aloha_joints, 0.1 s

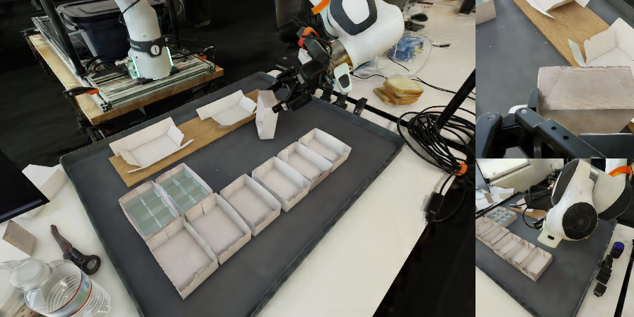R joints 36 56 -22 -69 -12 78 -37, 551 91 110, -49 -66 -57, -82 57 5, 84. Camera 919 -362 469, -52 47 -72, 66 75 1
[0.630, 0.980, -0.381, -1.208, -0.216, 1.366, -0.647, 0.95]

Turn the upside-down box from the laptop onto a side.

[0.624, 1.012, -0.394, -1.178, -0.223, 1.385, -0.617, 0.50]
